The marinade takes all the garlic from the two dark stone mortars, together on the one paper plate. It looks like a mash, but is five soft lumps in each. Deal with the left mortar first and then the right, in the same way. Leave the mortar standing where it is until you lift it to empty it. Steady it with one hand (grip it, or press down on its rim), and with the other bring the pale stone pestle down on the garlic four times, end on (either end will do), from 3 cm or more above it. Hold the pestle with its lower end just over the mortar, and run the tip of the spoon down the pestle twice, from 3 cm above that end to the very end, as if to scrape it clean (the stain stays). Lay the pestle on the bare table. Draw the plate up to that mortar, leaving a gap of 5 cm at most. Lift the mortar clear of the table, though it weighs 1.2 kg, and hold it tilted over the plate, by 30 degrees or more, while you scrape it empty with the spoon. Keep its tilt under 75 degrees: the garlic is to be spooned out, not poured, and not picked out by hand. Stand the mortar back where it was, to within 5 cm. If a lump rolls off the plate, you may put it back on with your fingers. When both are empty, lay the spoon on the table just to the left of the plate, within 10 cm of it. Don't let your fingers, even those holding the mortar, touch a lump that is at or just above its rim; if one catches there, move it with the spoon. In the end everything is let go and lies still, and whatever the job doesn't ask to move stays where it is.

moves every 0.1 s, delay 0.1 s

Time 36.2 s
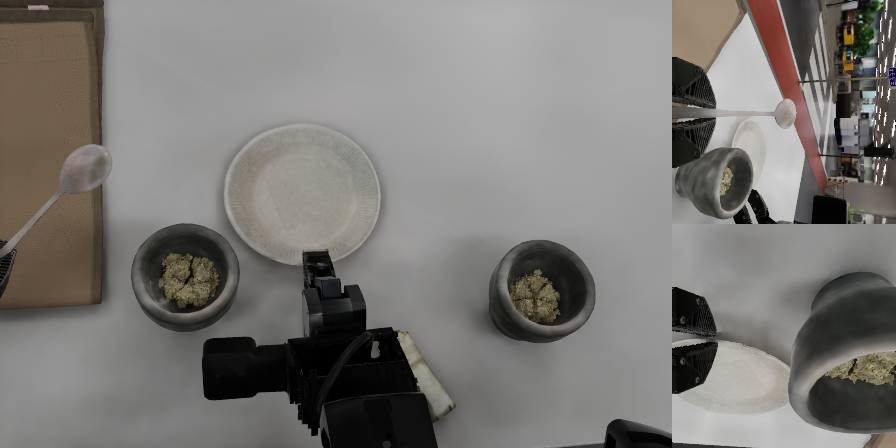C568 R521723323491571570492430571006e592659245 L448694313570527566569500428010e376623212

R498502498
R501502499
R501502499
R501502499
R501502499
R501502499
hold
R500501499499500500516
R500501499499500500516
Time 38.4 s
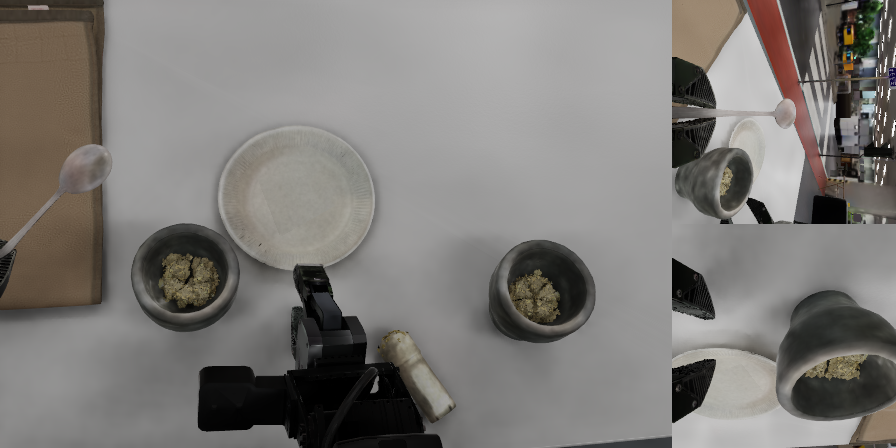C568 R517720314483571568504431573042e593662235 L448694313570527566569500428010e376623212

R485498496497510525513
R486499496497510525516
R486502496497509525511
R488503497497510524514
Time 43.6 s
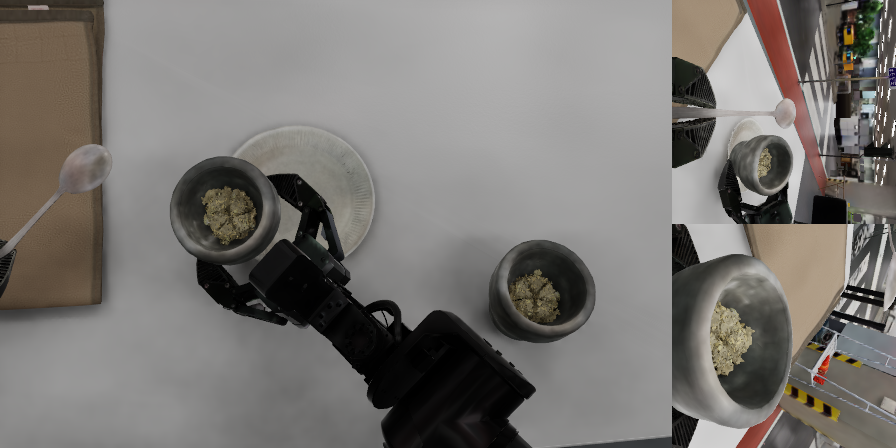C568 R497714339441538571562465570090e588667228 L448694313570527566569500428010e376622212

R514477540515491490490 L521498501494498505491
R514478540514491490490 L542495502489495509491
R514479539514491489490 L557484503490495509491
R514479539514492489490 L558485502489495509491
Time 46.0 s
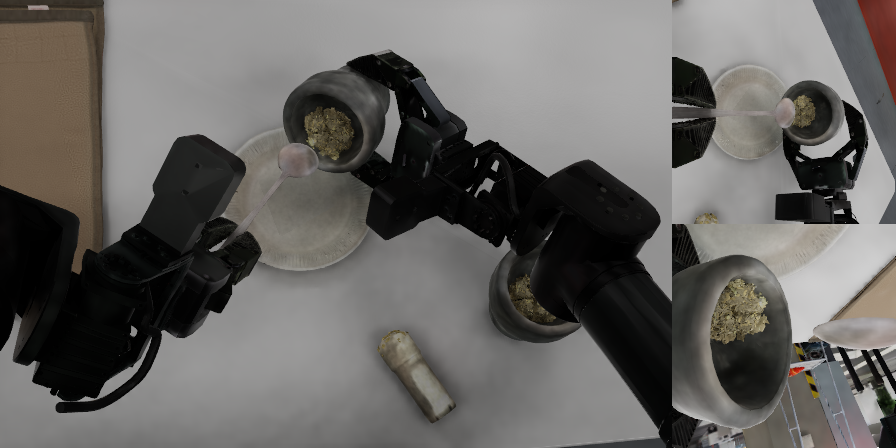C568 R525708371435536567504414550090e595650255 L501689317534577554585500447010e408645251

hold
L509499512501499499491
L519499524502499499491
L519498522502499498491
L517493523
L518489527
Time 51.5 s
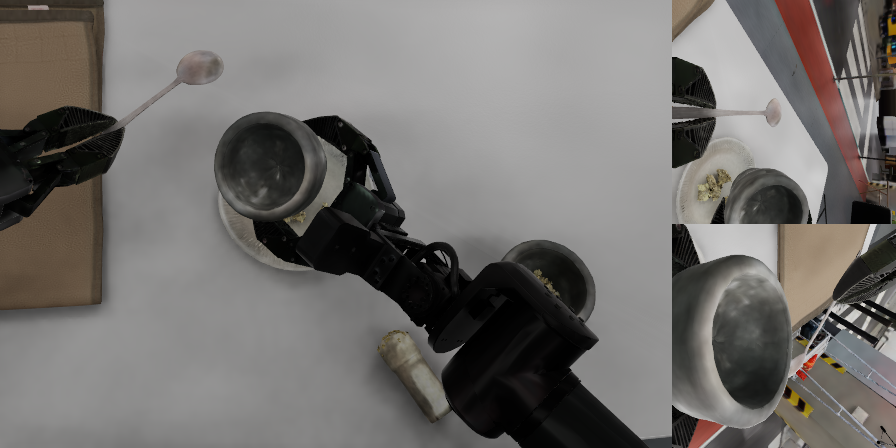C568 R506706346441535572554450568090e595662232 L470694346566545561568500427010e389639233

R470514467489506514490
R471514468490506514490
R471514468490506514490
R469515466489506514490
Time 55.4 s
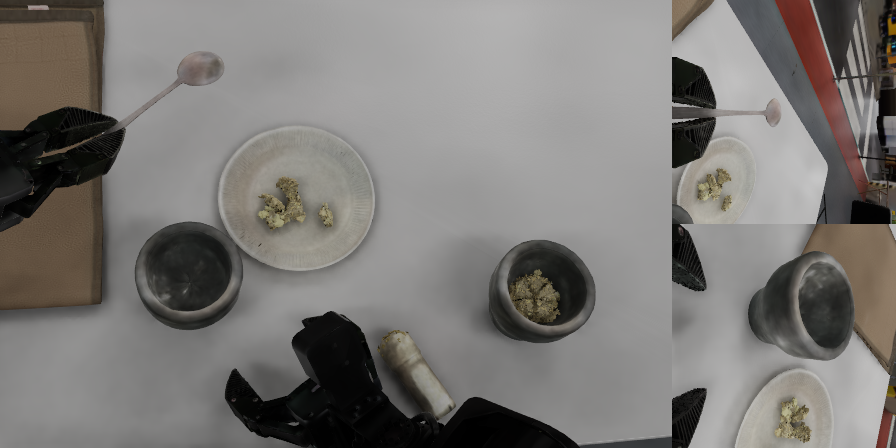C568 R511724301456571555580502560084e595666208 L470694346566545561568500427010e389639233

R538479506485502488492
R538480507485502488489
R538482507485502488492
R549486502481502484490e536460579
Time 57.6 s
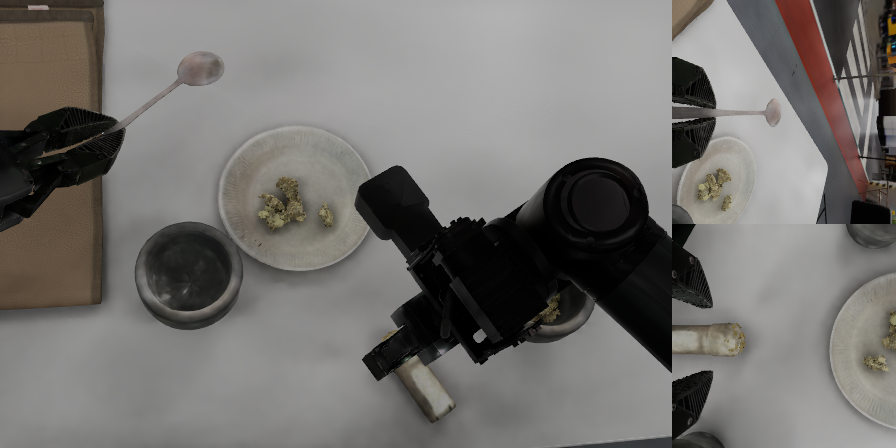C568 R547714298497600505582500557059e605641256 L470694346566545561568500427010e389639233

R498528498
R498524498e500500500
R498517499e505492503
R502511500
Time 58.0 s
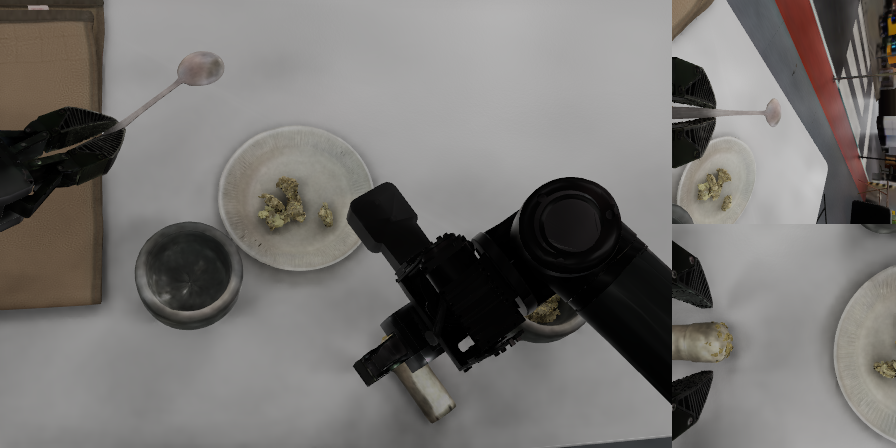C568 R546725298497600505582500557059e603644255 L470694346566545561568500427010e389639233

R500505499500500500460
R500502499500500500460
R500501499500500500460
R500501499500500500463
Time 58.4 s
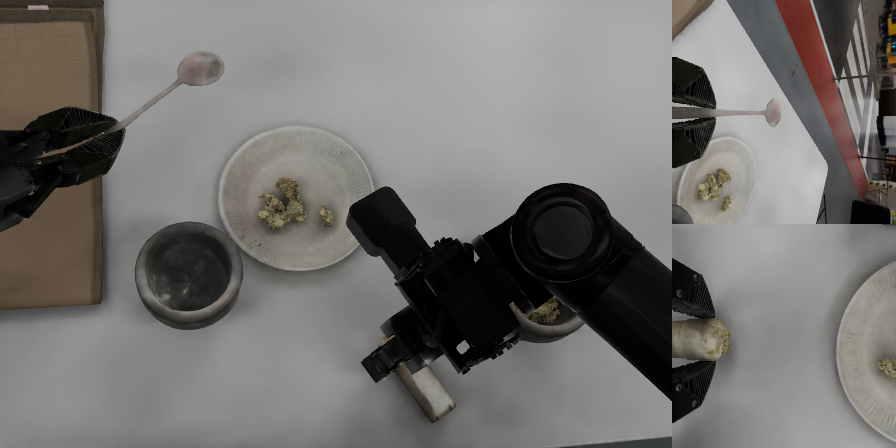C568 R546726298497600505582500557039e603643255 L470694346566545561568500427010e389639233

R500501499499500500463
R500501499499500500463
hold
hold
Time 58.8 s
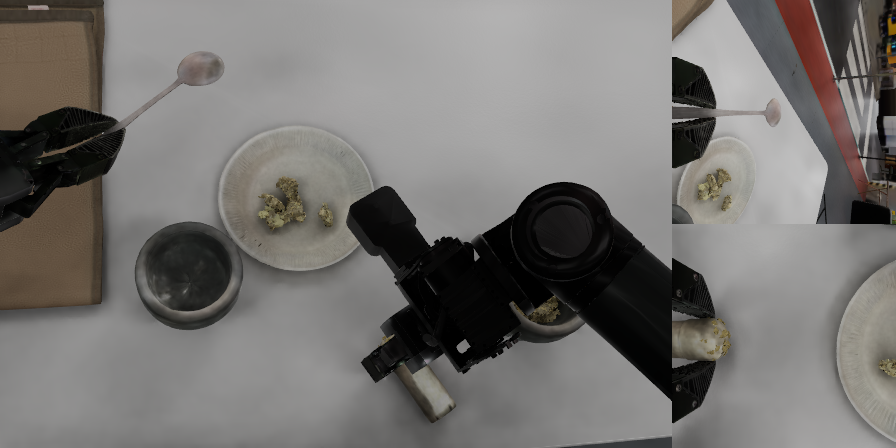C568 R546726298497600505582500557039e604643255 L470694346566545561568500427010e390639233

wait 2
R502481500504501502490 L525502493500502500491
R505461501507502503490 L550503485501504499491
R511456505516504506490 L566503480501505498491
R514462507523505508490e548475453 L563503481501504499491
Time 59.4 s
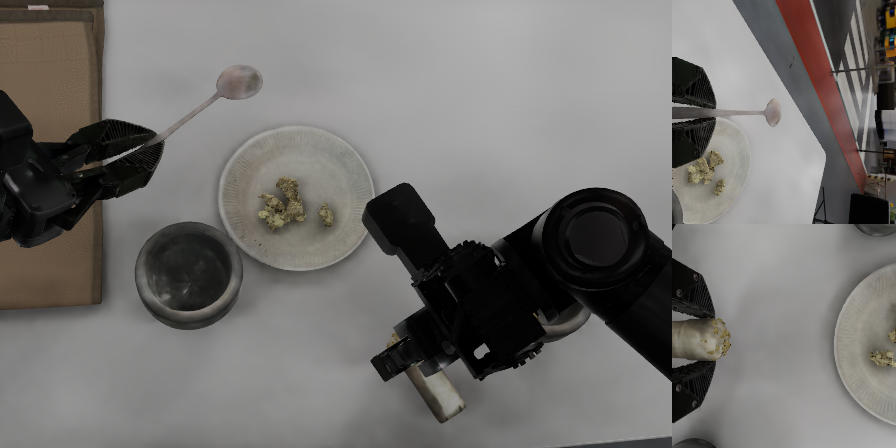C568 R548717298494599512584499554039e611639250 L483695343568544559566500425010e393642235

R518466503524506508490e549465445 L563503481501505499491
R516465501523505508490 L562501482501505499491
R516466500523505508490 L562502482501504499491e532523507
R517468498523505508490 L563502482501504498491e535524506
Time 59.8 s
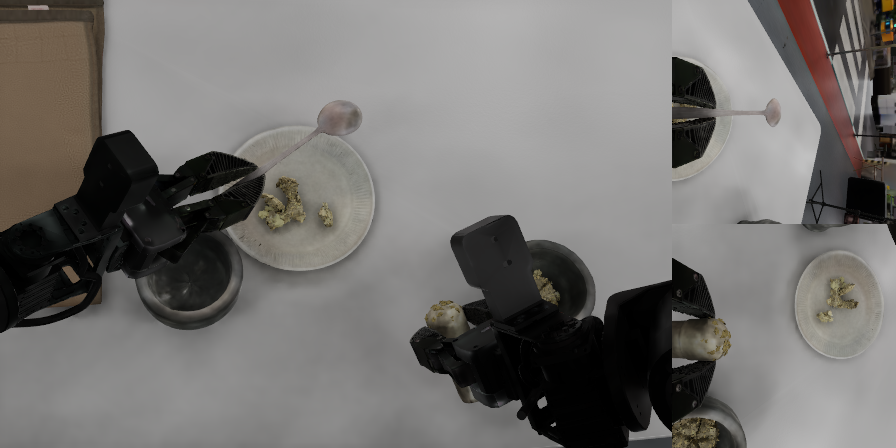C568 R555703302484587547590493544039e629623231 L509696336572542555561500421010e403650240

R516470495522504507490 L563503481500504498491
R517471494521505507490 L560505482500504499491
R518475493520505508490 L560504482501504499491
R520478495520506508490 L560504483501504499491
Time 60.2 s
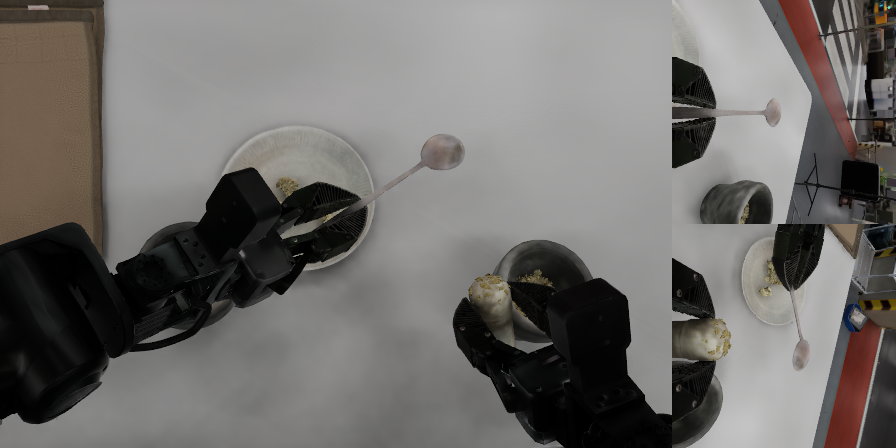C568 R562688305479562575594491534039e636598222 L535697328576540551556499417010e418658243

R524485501521507508490 L562505482501504499491
R525489506521507508490 L561505483501503499491e547511504
R529497511521507508490 L553504485501503499491
R530500516523507508490 L545505487500503500491
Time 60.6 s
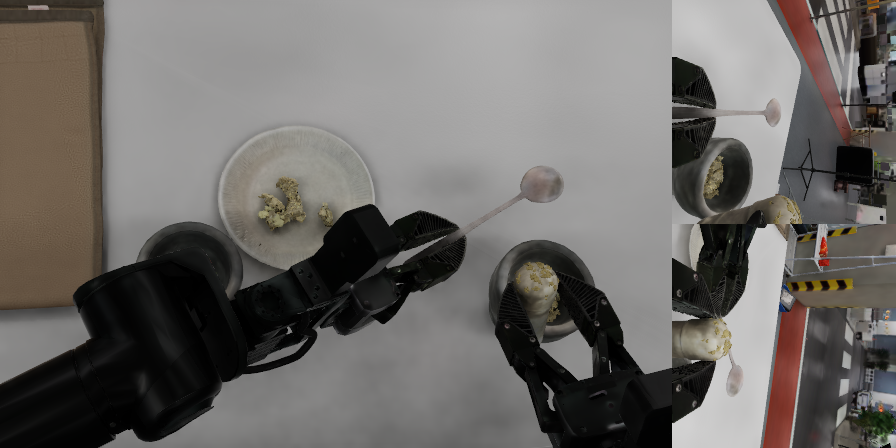C568 R571679308480528594598496522039e635604219 L563698321580537547551499414010e436662246

R529504516520506506490 L531505492
R525504515517506505490 L522502495501501500491
R518502513513504504490 L509503499
R513499511509503503490 L502502501
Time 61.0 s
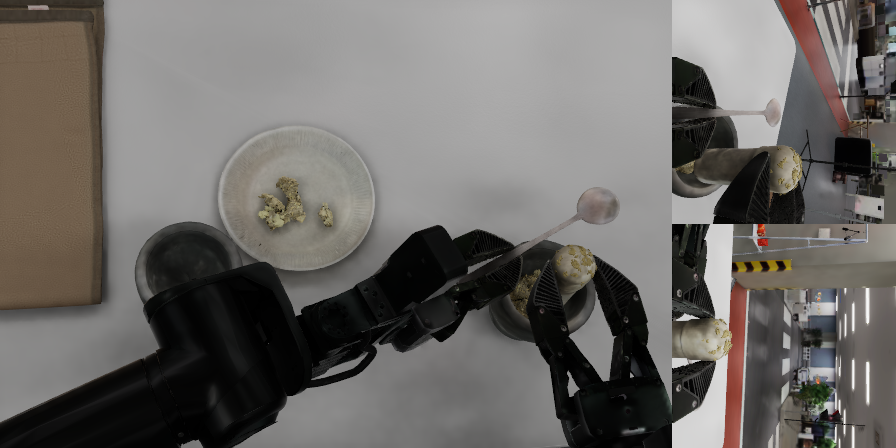C568 R580681313486505599599499514039e633621216 L572699318581537546549499413010e444663247

R508496507505502502490 L499501502e498496507
R503495504 L499501502e497496507
R500495503 L498501503
R500495502 L498502503
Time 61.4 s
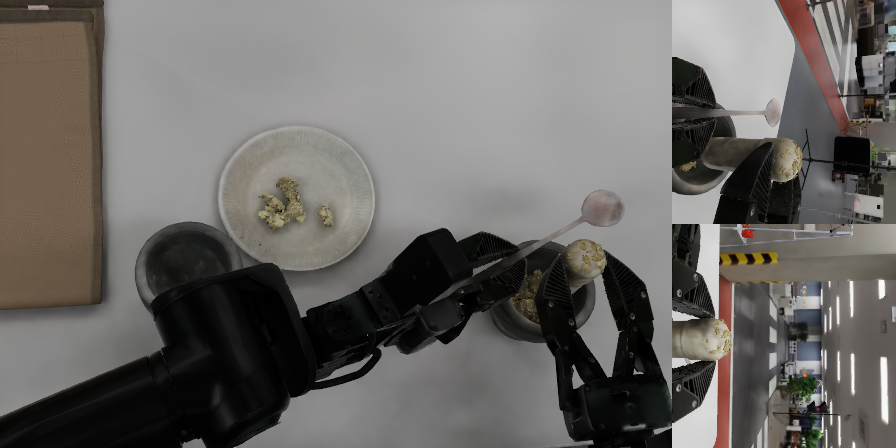C568 R582682314488500599599501512039e631626215 L573699318581537546549499413010e445662249

R500495502 L498501502
R500495502
R500496502
R500497501
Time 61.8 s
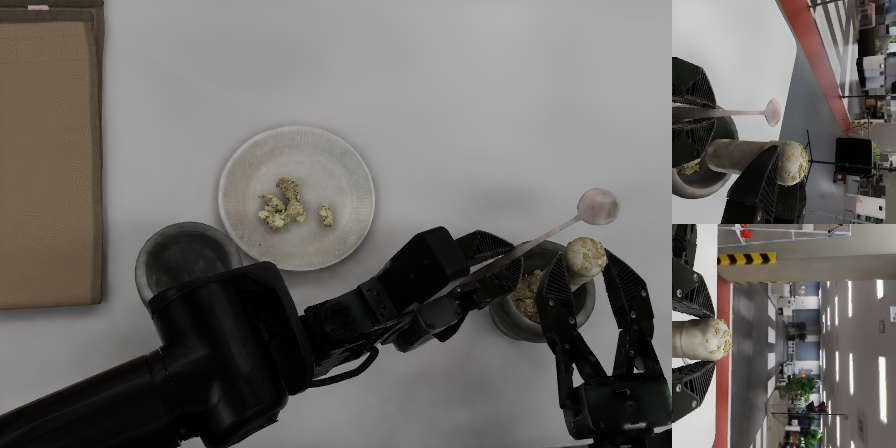C568 R582681315488499599599501512039e631626215 L572700318581537546549500413010e444662249

hold
hold
hold
L500505500
L500510500
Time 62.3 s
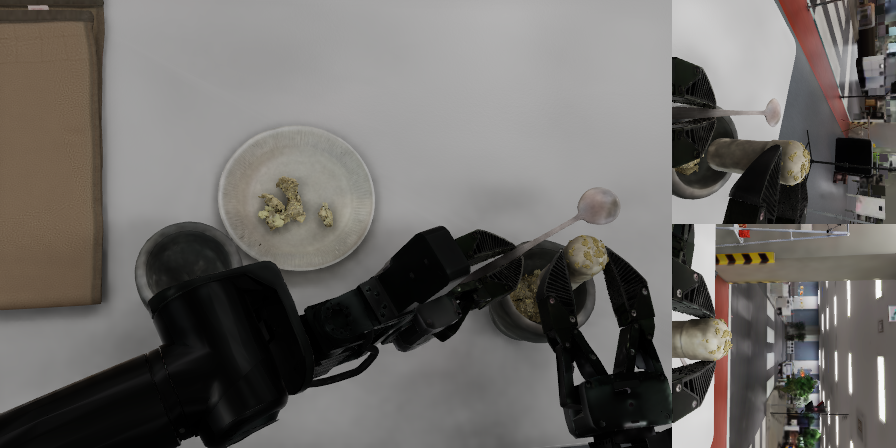C568 R582681315488499599599501512039e631626215 L572700319581537546550500413010e444662249

L500515499
L501515498
L501515498
L501515498
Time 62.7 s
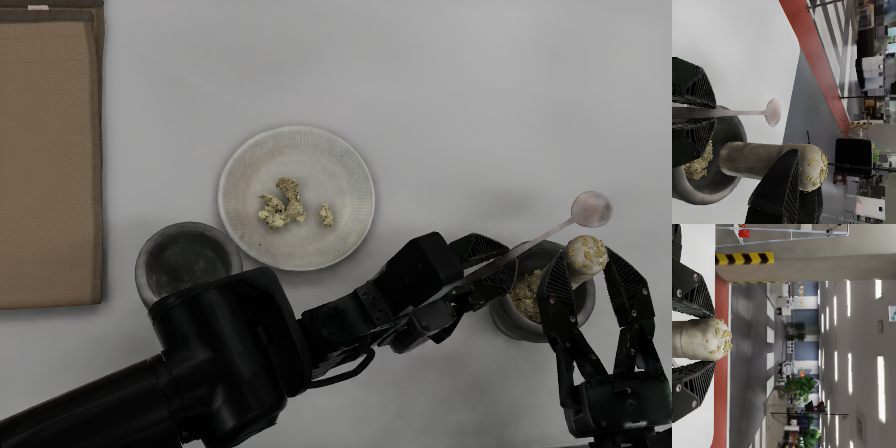C568 R582681315488499599599501512039e630627215 L572704319581536546550500413010e445662248

R500517501499500499490 L500512497e500498503
R500533501498499499490 L498512496e498497505
R501539500 L497511496
R502535500 L497511496
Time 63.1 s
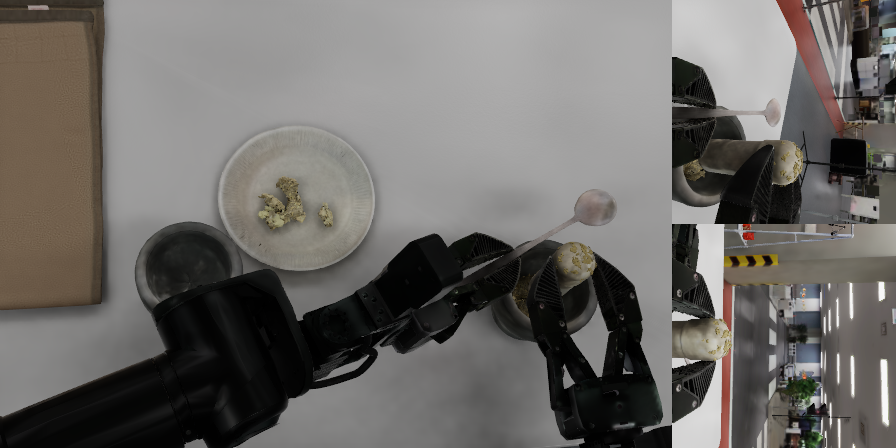C568 R582688315487500599599501513039e629632214 L573704319581534547550500413010e446662249

R501520500 L497511496
R501510499 L497511497
R501509498 L497511497
R501509498 L497511496
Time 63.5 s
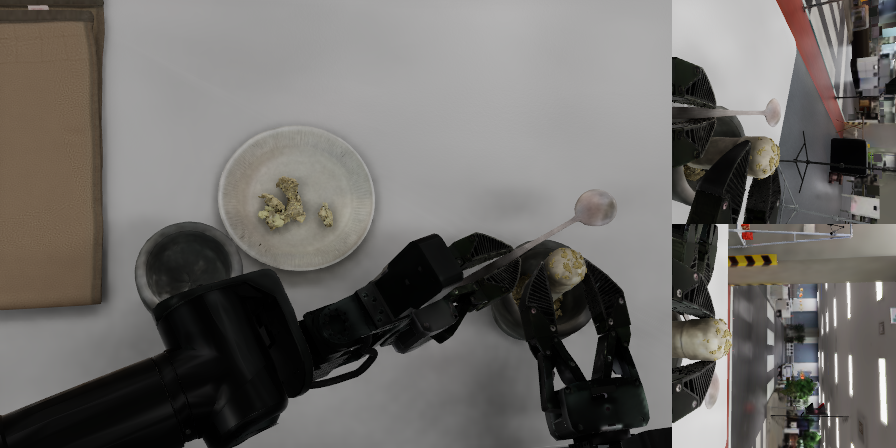C568 R582693316487498599599502513039e626636214 L573704319581534547550500413010e446661249

R501509497 L497511496
R501509497 L497511496
R501509498 L497511496
R501509498 L497511496
R501492498 L497511496
R501476497 L497511496
R500464498 L497511496
R497461500 L497511496
R498477500 L497511496
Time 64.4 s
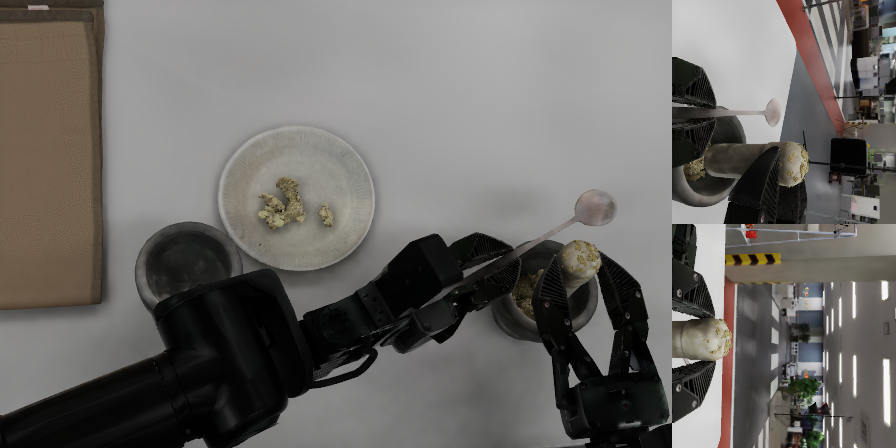C568 R583684315487501599599500513039e630628215 L573704319581534547550500413010e446661249

R498492499 L497511496
R500518499 L497511496
R500535500 L497511496
R500542500 L497511496e498497505
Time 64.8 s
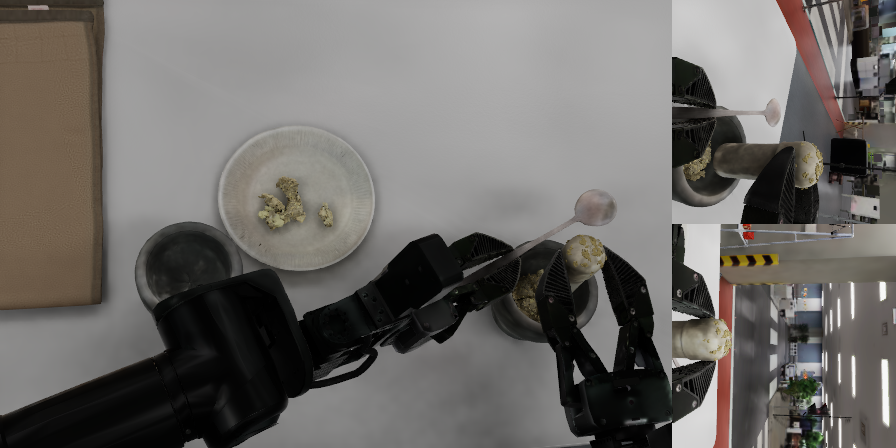C568 R582685315487501599599501513039e630628215 L573704319581534547550500413010e446661250

R500538500 L497511496e497496505
R500521500 L497511497
R501513499 L497511497
R501494496497500499490 L497511497
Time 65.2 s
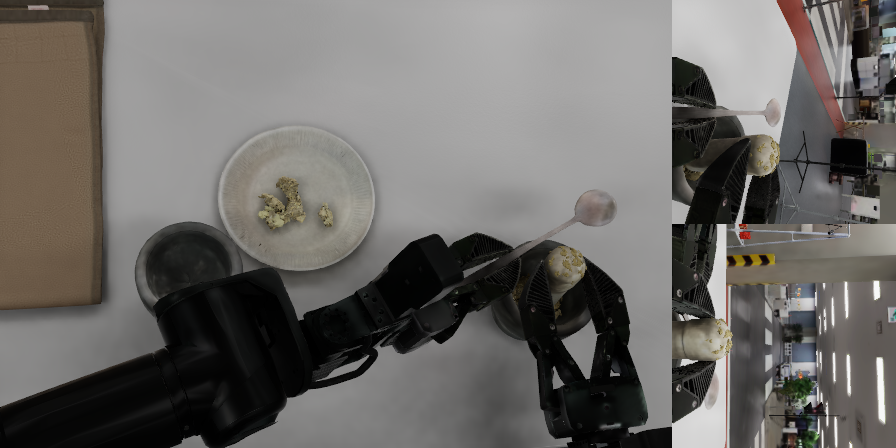C568 R582693317487497599599502513039e625637214 L573704319581534547550500413010e445660251

R501475496497501499490 L497511497
R499462497 L497511497
R496459500 L497511497
R498477499 L497511497
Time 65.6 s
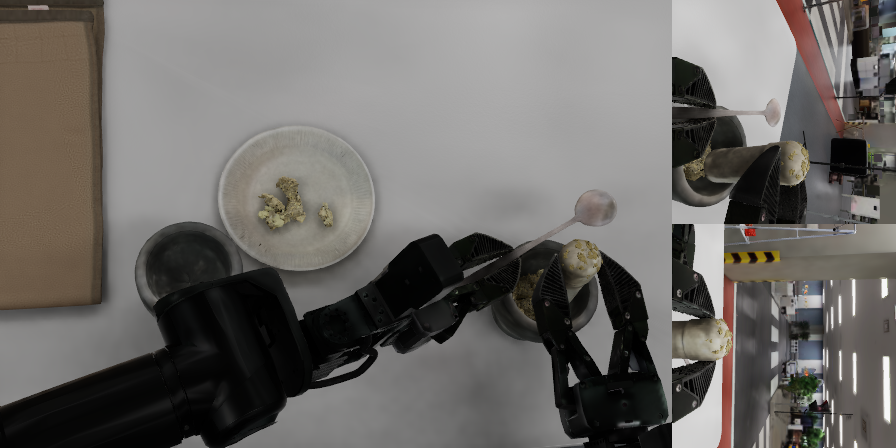C568 R583683316488501599599501512039e630629215 L573704319581534547550500413010e445660251

R499492499 L497511497
R499517499 L497511497
R499535500 L497511497
R500542500 L497511497
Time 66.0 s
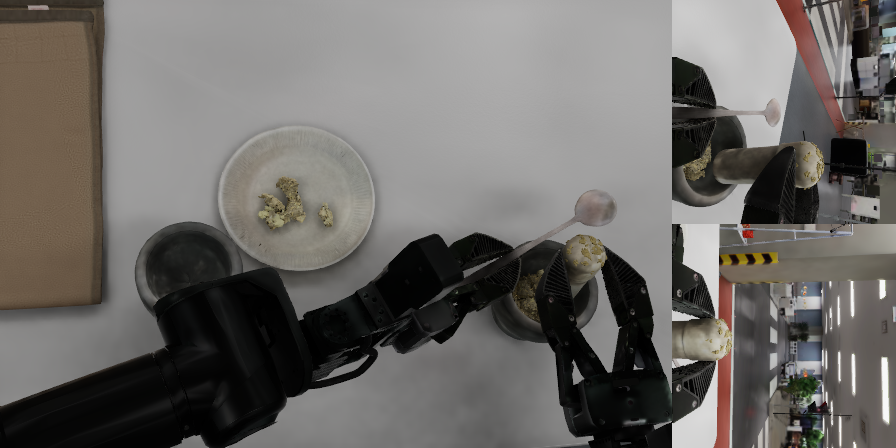C568 R582684315488500599599501512039e630628215 L573704319581534547550500413010e445660251

R501538500 L497511497e498497504
R501521501e488520492 L497511497e498497504
R501512499e495508494 L497511497
R502493496497500498490 L497511497
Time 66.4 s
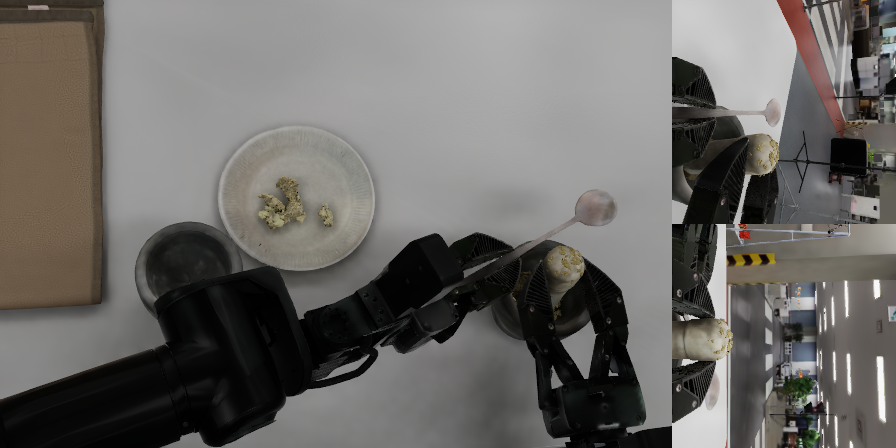C568 R582693317487497599599502513039e625638213 L573704319582535547550500413010e445659252

R501474496497500498490 L496511496
R500462497 L496511497
R496459500 L497511497
R498477500 L497511497
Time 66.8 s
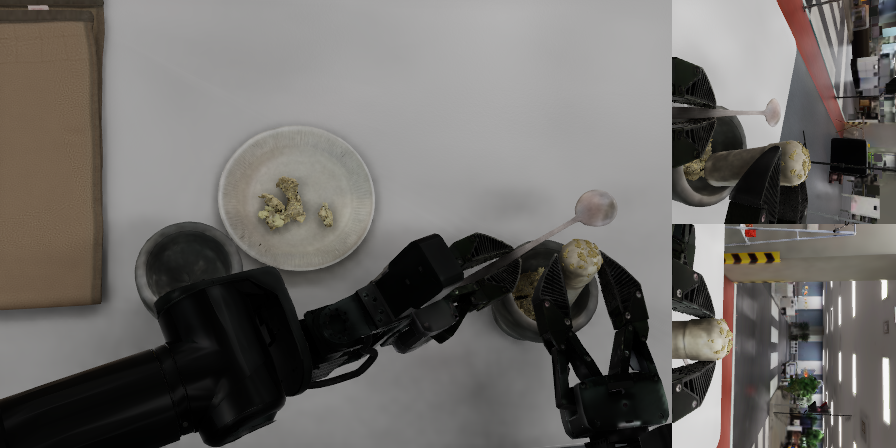C568 R583683315488501599599500512039e630629214 L573704319582534547550500413010e445659252

R498492500 L497511497
R499518499 L497511497
R500536499 L497511497
R500541499 L497511497
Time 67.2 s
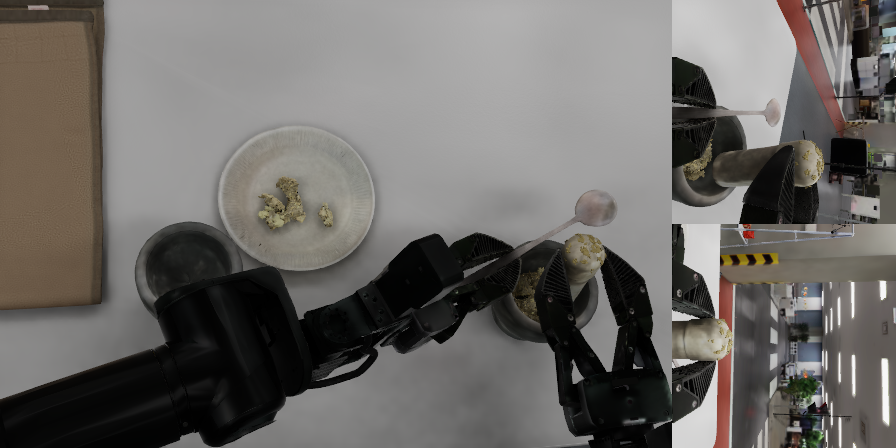C568 R582685315487501599599501513039e630628214 L573704319582534547550500413010e445659252

R501538501 L497511497e498497504
R500520501 L497511497e498497504
R501512499 L496511497
R501493496 L496511497
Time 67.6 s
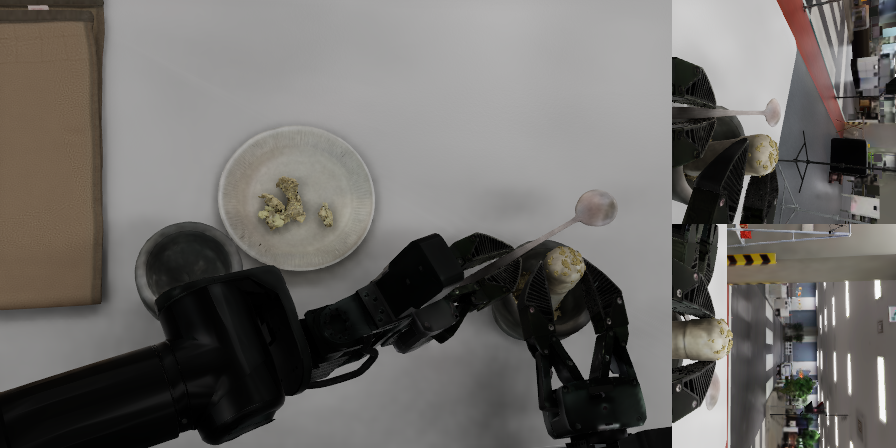C568 R582693316487497599599502513039e625638212 L573704319582535547550500413010e445658254

R501474496 L496511497
R501461498498499502490 L494499501
R499457501499499505490 L491486506
R504476503496500509490 L482483502
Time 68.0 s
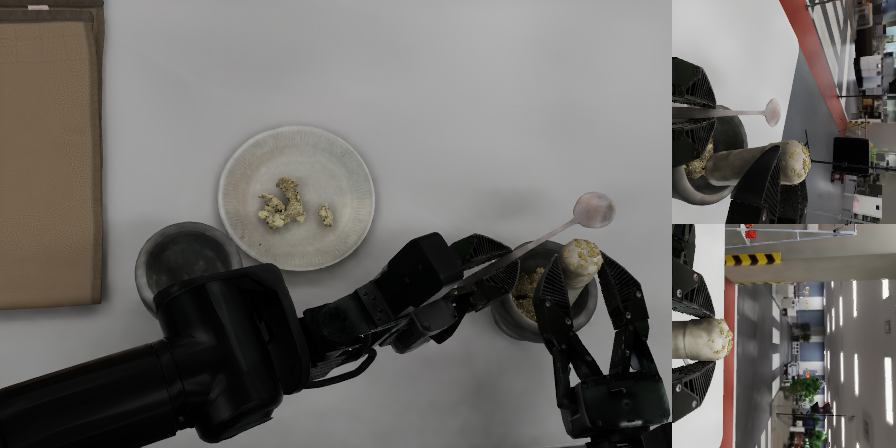C568 R583683316488501599599502512039e630628214 L572704319581537546549499413010e443658254

R506493504493500514490 L476482496
R509503504492500516490 L469492488
R508502504492499516490 L466495485
R509502504492499516490 L465497483
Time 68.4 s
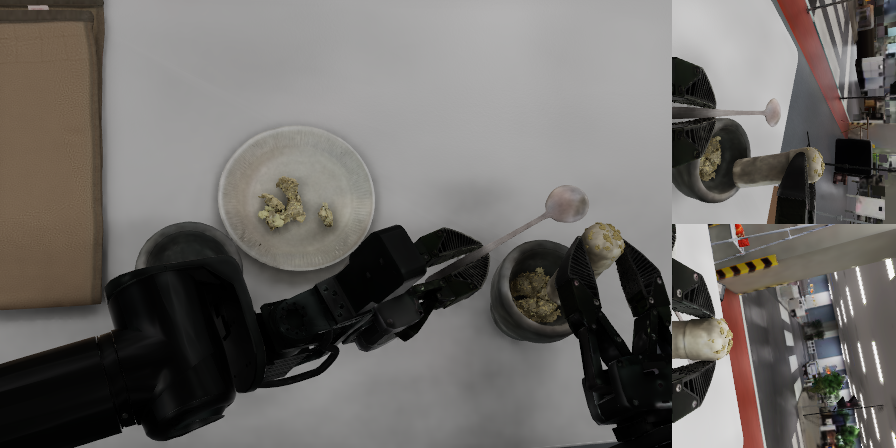C568 R587681318487511598596525510039e633619216 L559698317581537546550500413010e430656253

R509502504492500516490 L466497482
R509502504492500516490 L472496480500500499491
R508501505493500516490 L478495478500500498491
R504499503496500509490 L495494473501501496491
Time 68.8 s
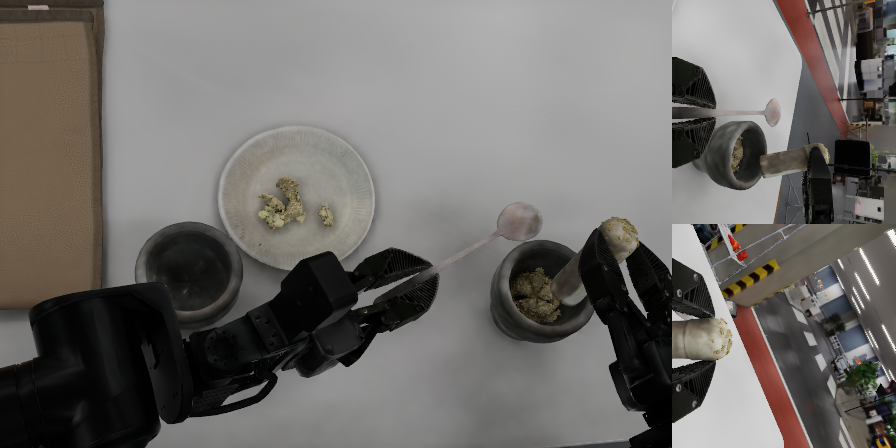C568 R592683320483520597588548505039e635613217 L547696309581536547550500413010e418655248

R499497501 L509493471503501494491
R498497501 L519493466503501493491
R499497501 L523493465502500493491
R499497501 L516495477501501496491
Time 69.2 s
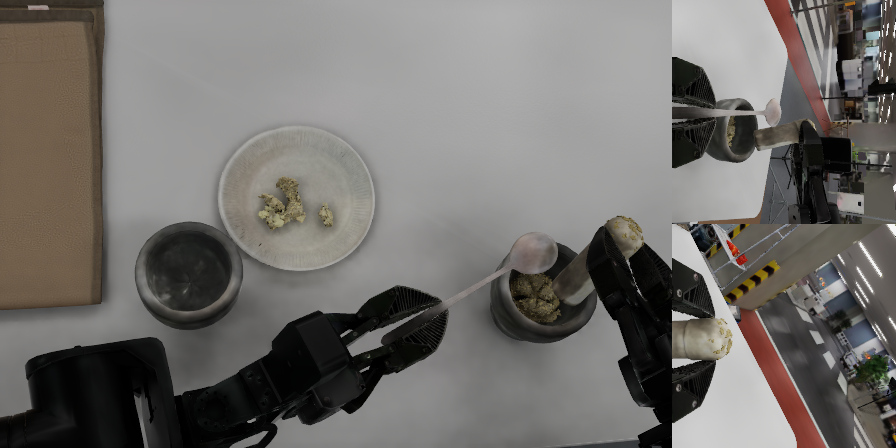C568 R592683320483521596587550505039e635610218 L552693300583527548550500413010e416657243

R499498501 L506499490
hold
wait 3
L503501499
L506502499
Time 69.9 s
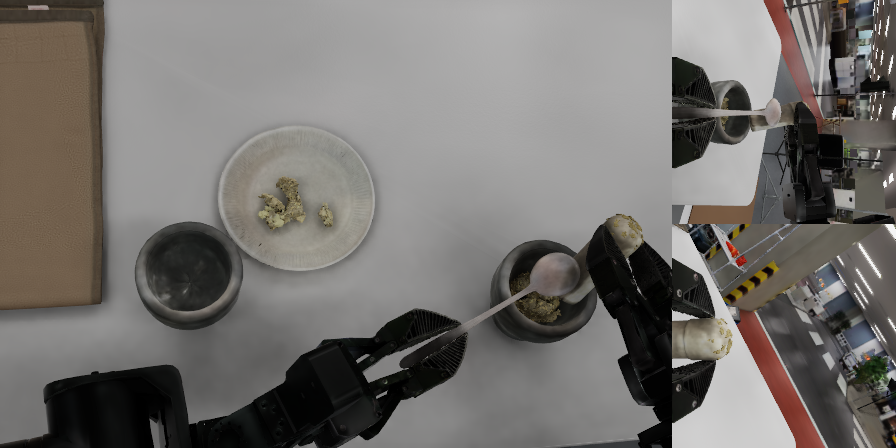C568 R592683320483521596587550505039e635610218 L555693296584525548549500413010e418659242

L507504499
L507505499
L506505499
L503504499
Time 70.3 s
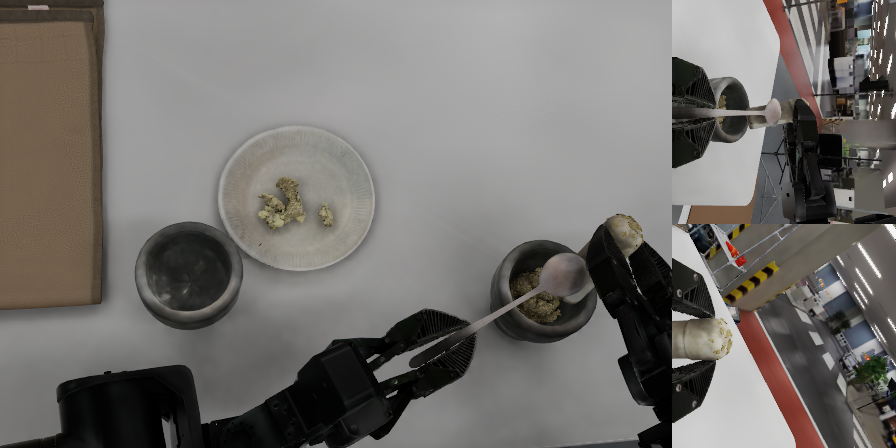C568 R592683320483521596587550505039e635610218 L557693296584525548549500413010e420660242

L500504499
L500504499
L500503499
L500503499
L500503499
L500503499
L500502499
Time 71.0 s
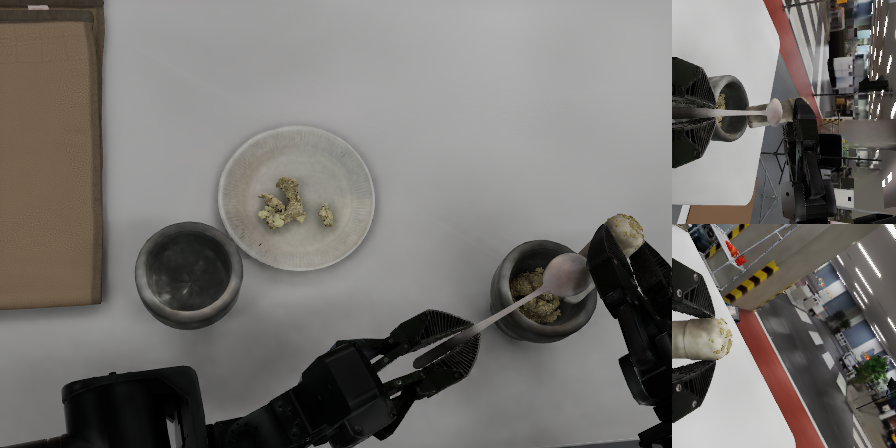C568 R592683320483521596587550505039e635610218 L558693296584525548549500413010e421660242

hold
L497506497
L494512494
L492516492
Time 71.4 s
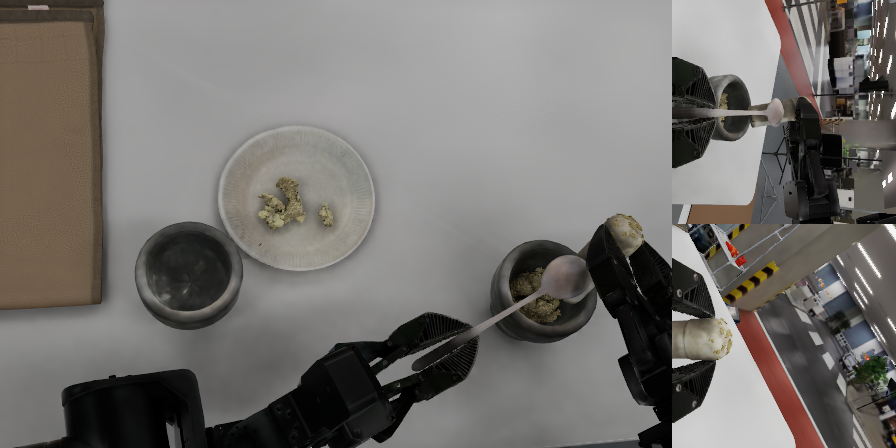C568 R592683320483520596587550505039e635610218 L557695295584525548549500413010e421661241

L493516492
L493515492
L492515491
L492515491
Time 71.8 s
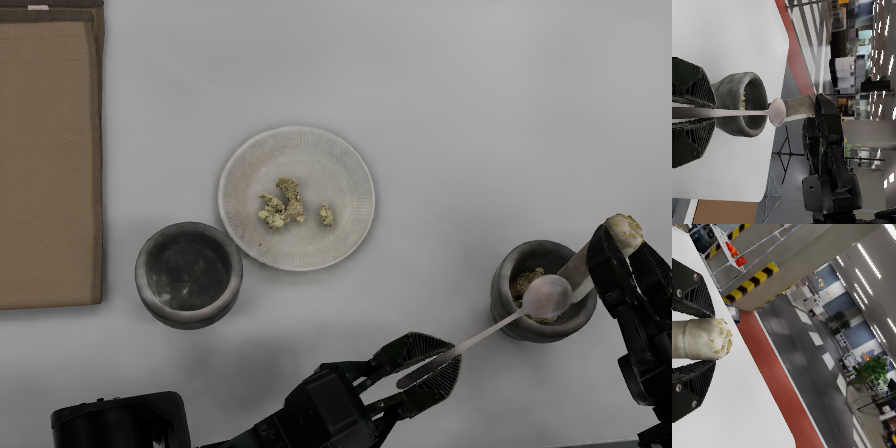C568 R591682320482520596586550505039e635610218 L554702292584525548549500413010e419662238

L493515491
L489503493
L485492494
L498480504
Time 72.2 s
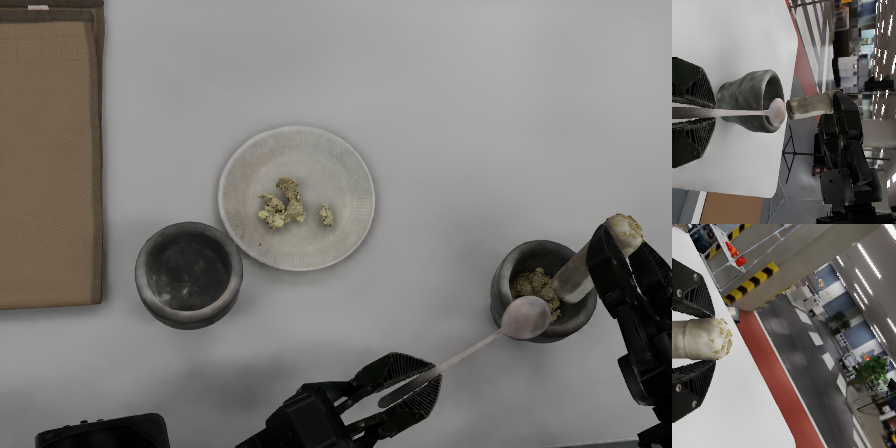C568 R591682320482520596586550505039e635610218 L550706288584526547549500413010e417662236

L512475514
L519469520
L519469520
L517483514e514503506
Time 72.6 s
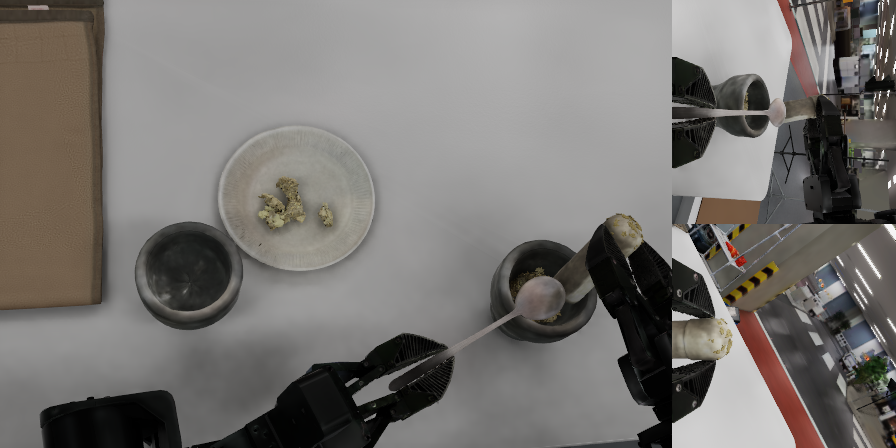C568 R591682320482520596586550505039e635610218 L554699293584527547549499413010e418661239

L514495509e514506500
L504508500
L497511496
L493514493
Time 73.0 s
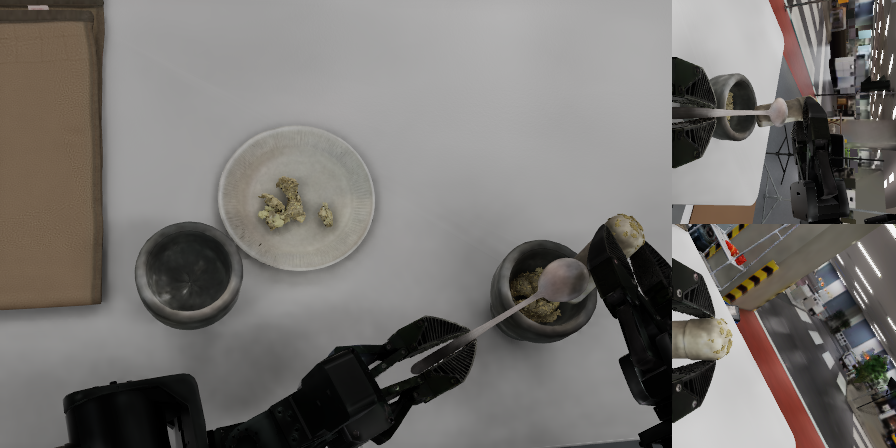C568 R592683321483521596587550505039e635610218 L558698295584525548549500413010e422662239

L492516492
L492516492
L493515492
L493514492
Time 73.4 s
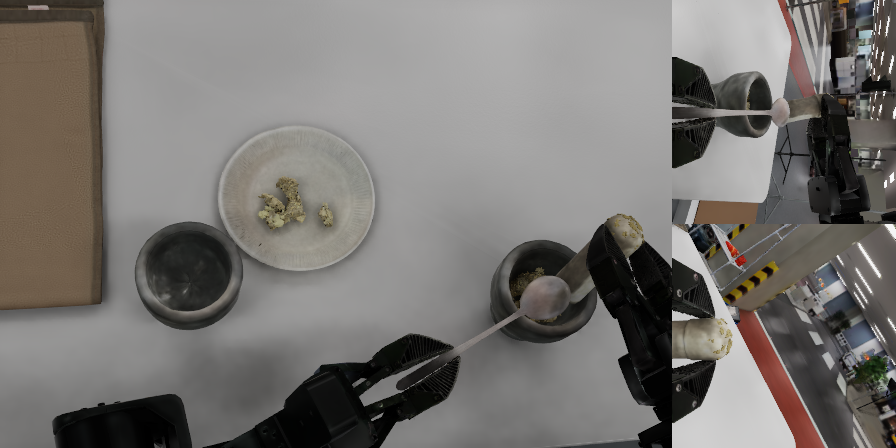C568 R592683320483520596587550505039e635610218 L555705292584525548549500413010e420663236

L494512493
L495509495
L491498495
L485489495
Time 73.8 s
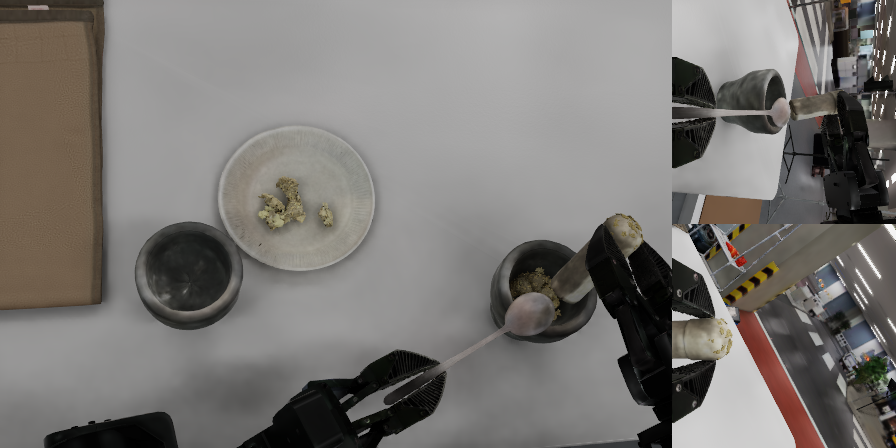C568 R591683320482520596586550505039e635610218 L552709290584526548549500413010e419663234

L490489497
L498494499
L501496501
L501496501
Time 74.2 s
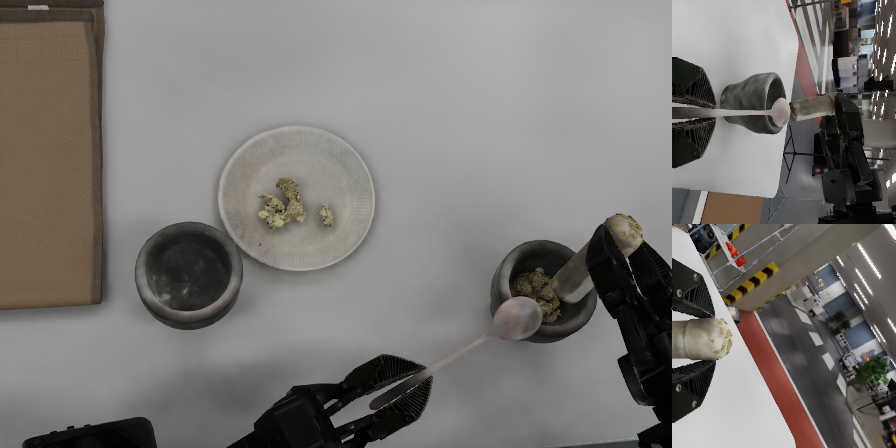C568 R591683320482520596586550505039e635610218 L549707288584526547549500413010e416662233

L501496501
L501496501
L501497500
L501497500
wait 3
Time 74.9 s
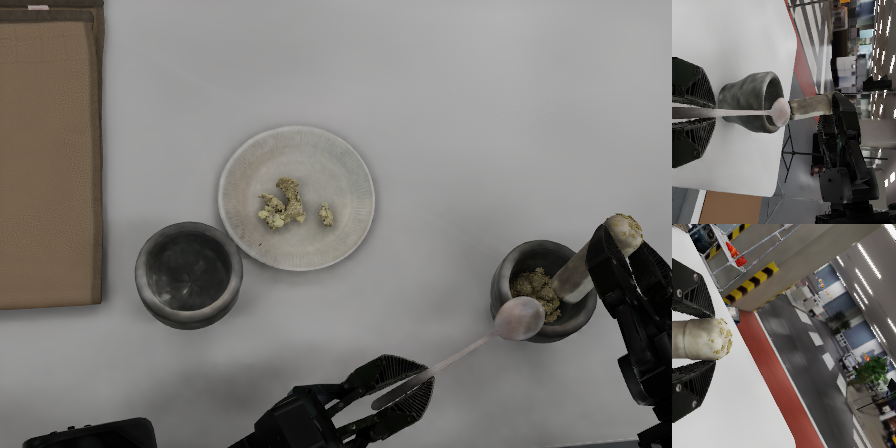C568 R591683320482520596586550505039e635609218 L549706288584525547549500413010e415661233

hold
R493503518491497496490 L482494513
R486506537482495491490 L464488524
R482493550482494490490 L454486534
R481492551483494491490 L456484531
R485495545485495491490 L456485530
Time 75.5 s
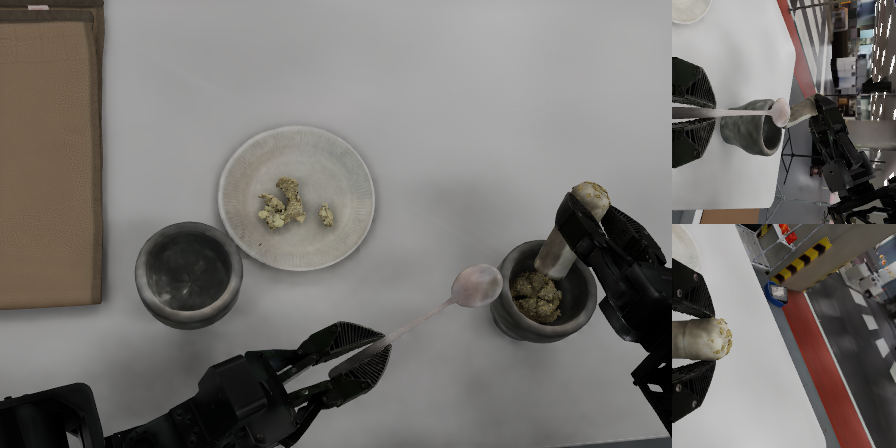C568 R586689332480549585592539499039e635605222 L536702297585525547549499413010e406656234

R493492532492498495490 L473491519
R494496529491498495490 L473491519
R495502519491498496490 L483494510
R494504524490497496490 L471491521e487490495
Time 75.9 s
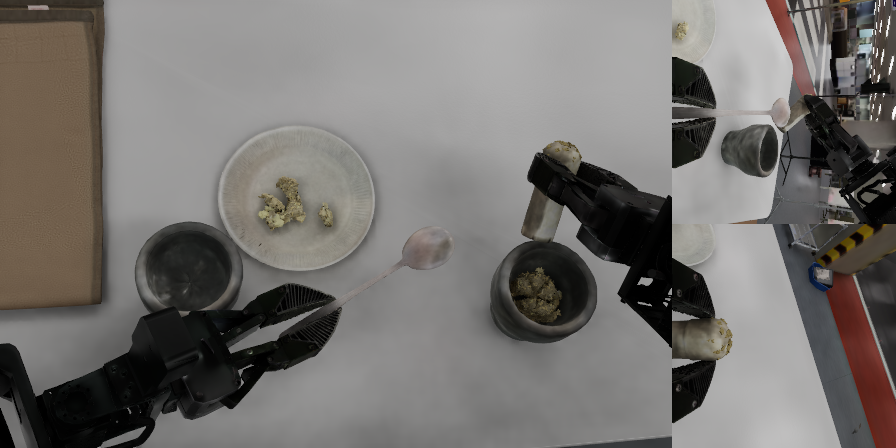C568 R581690343482565574596529498039e632616228 L524698304585525547549499413010e399650234

R496518524483496491490 L464488523e484486494
R493527522481496491490 L459489529
R494529520481496491490 L465491525
R499540510479495491490 L475493518
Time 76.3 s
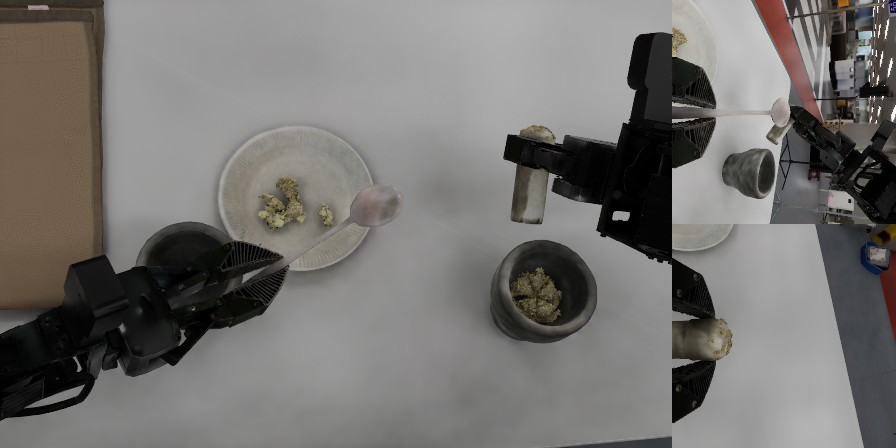C568 R579702350489586550599514498039e619629247 L509693313585525547549499413010e393644232

R500544506479495491490 L481495513
R502542504482496491490 L491498506
R500539502485497492490 L495501503
R501528500491499496490 L498501501
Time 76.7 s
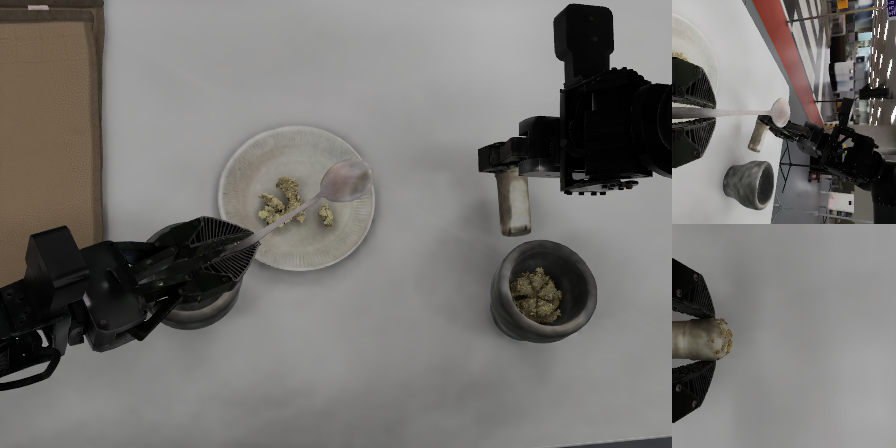C568 R579720352498596526600502503039e603631265 L505691317584525547549500413010e391642232

R501518499497500499490
R504512499
R501510498
R499506497499500499515
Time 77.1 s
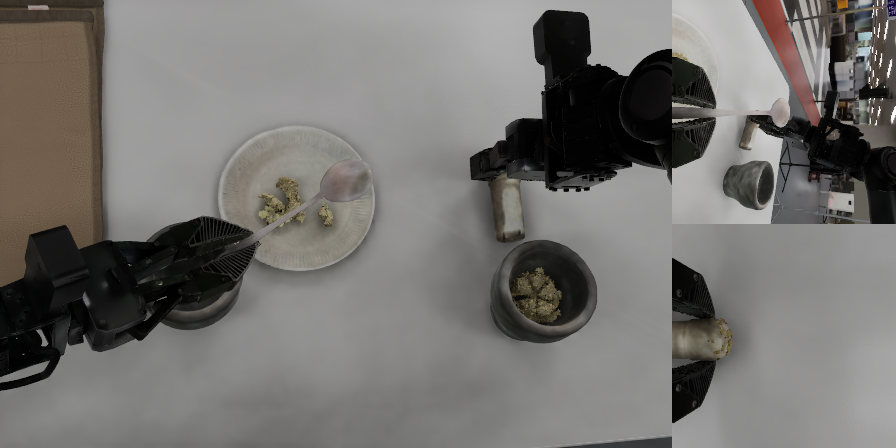C568 R579724353498597524600501503039e597630270 L505691317584525547549500413010e391642232

R500503498499500499515
R500503498499500500514
R501502498500500500507
R500502497
